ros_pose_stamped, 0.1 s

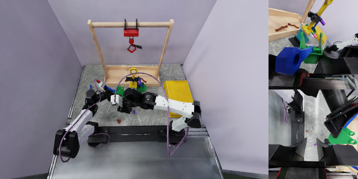R 107 83 254, 6 76 -64, 99 2 12, 39. L 238 123 221, 53 -85 -5, -67 -46 59, 70. Camera -184 0 968, 53 -1 -85, -1 -100 0
right_pose: {position: {x: 0.1066, y: 0.0834, z: 0.2538}, orientation: {x: -0.615, y: -0.666, z: -0.331, w: 0.262}}
right_gripper: {position: 0.0387}
left_pose: {position: {x: 0.2384, y: 0.1233, z: 0.2207}, orientation: {x: 0.713, y: -0.138, z: 0.469, w: 0.502}}
left_gripper: {position: 0.0699}

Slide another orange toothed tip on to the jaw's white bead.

right_pose: {position: {x: 0.0878, y: 0.1079, z: 0.1751}, orientation: {x: -0.508, y: -0.767, z: -0.245, w: 0.308}}
right_gripper: {position: 0.0392}
left_pose: {position: {x: 0.2346, y: 0.1513, z: 0.1846}, orientation: {x: 0.754, y: -0.133, z: 0.364, w: 0.530}}
left_gripper: {position: 0.0283}
